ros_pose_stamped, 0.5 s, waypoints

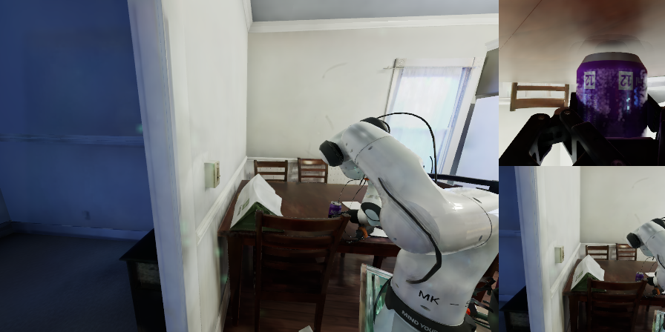R 607 247 56, 41 82 -40, -90 44 0, 64. Camera -464 152 570, 80 55 -22, 57 -82 2
pose: {position: {x: 0.6070, y: 0.2475, z: 0.0562}, orientation: {x: -0.443, y: 0.711, z: 0.286, w: 0.464}}
gripper: {position: 0.0637}

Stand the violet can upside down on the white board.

pose: {position: {x: 0.6224, y: 0.2404, z: 0.1616}, orientation: {x: -0.395, y: 0.630, z: 0.356, w: 0.566}}
gripper: {position: 0.0240}
